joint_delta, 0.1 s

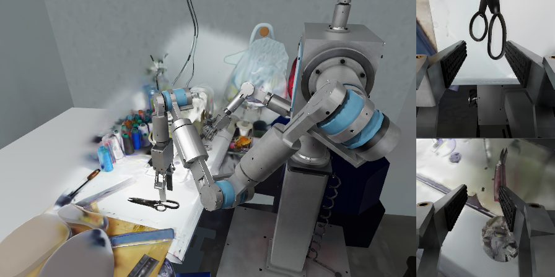R joints 99 -97 -88 -102 14 75 -30, 486 -153 45, 58 32 -75, 46 -89 -2, 41. L joints -122 -92 131 -96 -22 118 -48, 474 227 83, 3 -3 -100, 0 -100 3, 49. Camera 123 890 754, 24 -82 -52, -96 -28 -1

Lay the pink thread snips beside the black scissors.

R502509522506504488488501 L498501501500502496502499
